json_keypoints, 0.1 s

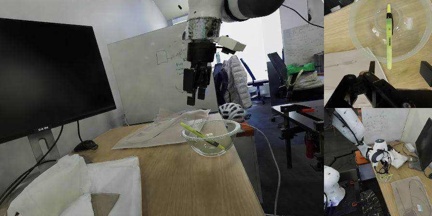R 502 67 166, 25 -11 -96, 35 94 -1, 73. Camera 463 565 242, 29 -95 -15, -95 -25 -21
{"arm": {"points": [471.5, 79.5, 281.0, 485.6, 23.1, 166.1, 518.5, 110.5, 165.2]}}

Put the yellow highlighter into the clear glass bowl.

{"arm": {"points": [464.8, 76.5, 292.8, 474.4, 16.1, 176.4, 509.3, 117.6, 176.1]}}
